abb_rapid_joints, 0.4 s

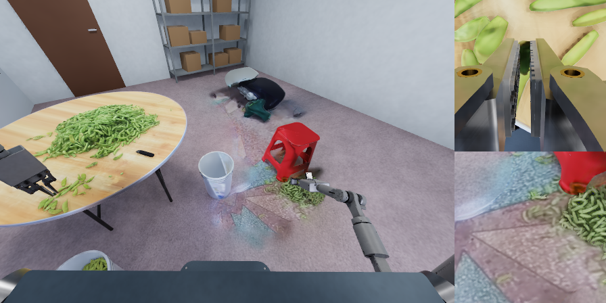R joints -98 96 111 -98 26 45 -13, 596 -424 624, 72 2 -69, 1 -100 -2, 81. L joints 71 55 -106 -94 -52 120 -72, 380 683 831, -2 0 -100, 86 -51 -1, 6. Torso joints 15. Base. Camera 60 1 1371, 72 0 -70, 0 -100 1
T_ROB_R: MoveAbsJ [-98.2,96.5,111.2,-97.6,26.3,45.0,-13.2], vmax, fine, tool0;
T_ROB_R: g_MoveTo 80.6;
T_ROB_L: MoveAbsJ [70.6,55.5,-105.5,-94.0,-51.9,119.7,-72.1], vmax, fine, tool0;
T_ROB_L: g_MoveTo 5.9;
Set_torso [14.8];
Set_base [0.0,0.0,0.0];

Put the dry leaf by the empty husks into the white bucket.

T_ROB_L: MoveAbsJ [70.7,54.9,-106.7,-94.9,-53.3,120.5,-71.6], vmax, fine, tool0;
T_ROB_L: g_MoveTo 6.3;
